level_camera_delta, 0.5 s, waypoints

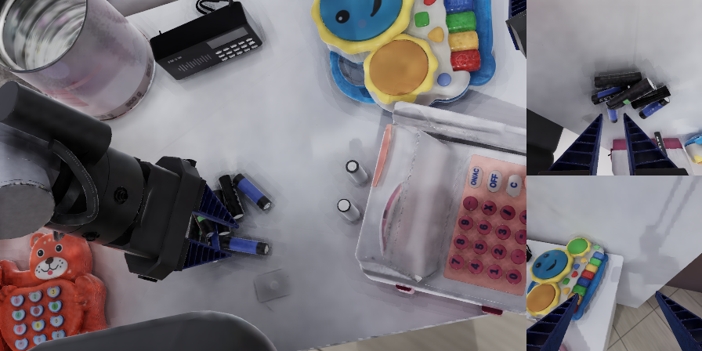R 67 684 359, -33 59 74, 91 0 41, 103. L -294 806 154, 33 94 -9, 26 0 97, 30. Camera 835, -29 92 25, 95 30 0

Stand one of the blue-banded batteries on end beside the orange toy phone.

L497519499498496494497
